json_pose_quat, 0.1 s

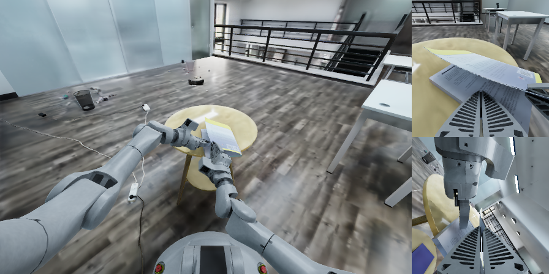R 519 -11 82, 99 12 0, 6 -51 86, 3. L 594 18 28, 53 -63 -57, -76 -64 -1, 0. Base. Camera -112 26 584, 81 0 -59, 1 -100 0
{"right": {"position": [0.519, -0.011, 0.082], "rotation": [0.310, 0.593, 0.384, 0.636], "gripper": 0.003}, "left": {"position": [0.594, 0.018, 0.028], "rotation": [0.192, 0.802, -0.376, 0.423], "gripper": 0.000}, "base": [0.000, 0.000, 0.000]}

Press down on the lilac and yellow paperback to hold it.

{"right": {"position": [0.520, -0.015, 0.091], "rotation": [0.292, 0.605, 0.368, 0.643], "gripper": 0.001}, "left": {"position": [0.592, 0.019, 0.023], "rotation": [0.192, 0.805, -0.375, 0.419]}}
